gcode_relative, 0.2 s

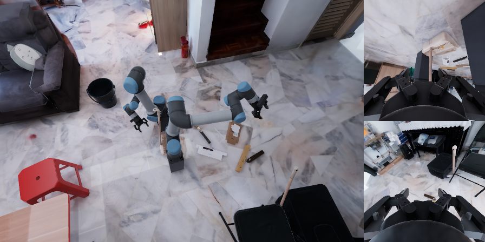R 664 -322 826, 56 -47 -68, -78 -58 -23, 85. L -212 118 283, 39 -73 -56, 84 54 -12, 85. Camera -109 -811 1923, 15 48 -87, 95 -30 0

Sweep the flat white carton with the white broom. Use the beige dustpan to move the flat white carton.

T1 G91 G1 X15.1 Y-65.8 Z-26.7 A-3.1 B0.2 C-4.8 S85.0
T2 G91 G1 X27.8 Y-21.9 Z4.5 A-2.3 B-3.5 C3.8 S84.9
